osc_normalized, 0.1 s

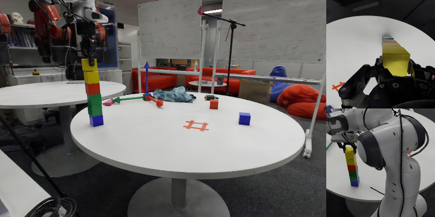R 495 175 285, -2 -1 -100, 24 97 -2, 50. Camera 25 -567 324, 77 57 -28, 59 -81 1

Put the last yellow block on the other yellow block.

[0.002, 0.002, 0.003, 0.000, 0.000, 0.000, 0.76]
